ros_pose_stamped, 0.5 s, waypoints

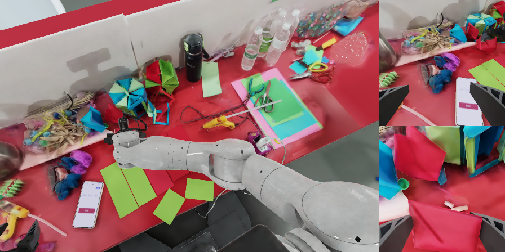R 563 59 60, 64 0 -77, -24 -95 -20, 67. L 359 402 222, 74 -33 -59, -41 -91 0, 90. Camera 114 7 892, 39 -21 -90, -48 -88 0
right_pose: {position: {x: 0.5631, y: 0.0594, z: 0.0605}, orientation: {x: -0.929, y: 0.148, z: -0.334, w: 0.055}}
right_gripper: {position: 0.0669}
left_pose: {position: {x: 0.3587, y: 0.4016, z: 0.2222}, orientation: {x: 0.871, y: -0.185, z: 0.444, w: 0.094}}
left_gripper: {position: 0.0898}

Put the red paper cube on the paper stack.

right_pose: {position: {x: 0.5337, y: 0.0105, z: 0.1369}, orientation: {x: -0.931, y: 0.148, z: -0.329, w: 0.056}}
right_gripper: {position: 0.0653}
